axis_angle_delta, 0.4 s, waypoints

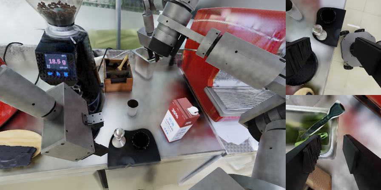R 769 -468 180, 12 -41 -90, -95 -32 1, 37. L 402 -50 206, -5 -43 -90, -99 11 0, 72. Base. Head -30 48. Camera 210 -25 574, 57 -42 -71, -48 -87 14

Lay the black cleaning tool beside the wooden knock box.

right position: -1.1 -2.2 2.0; rotation: 0.05 0.39 0.92 24.5; gripper: 3.6
left position: 0.0 0.0 0.0; rotation: 0.05 -0.48 -0.88 0.1; gripper: 7.2
base: 0.0 0.0 0.0
head: 0.1 0.0
